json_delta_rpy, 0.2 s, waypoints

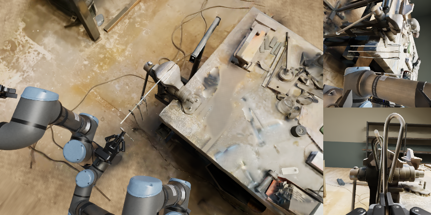R 220 159 153, 100 0 -2, 0 -100 4, 6. L 91 613 390, 48 -72 -50, 23 -45 86, 88. Camera 195 -110 1311, 22 15 -96, 56 -83 0

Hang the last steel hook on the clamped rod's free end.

{"right": {"position": {"x": 1.8, "y": 8.2, "z": -0.7}, "rotation": {"roll": 0.0, "pitch": 0.0, "yaw": -0.1}, "grip": 0.00}, "left": {"position": {"x": 0.0, "y": 0.0, "z": -0.1}}}
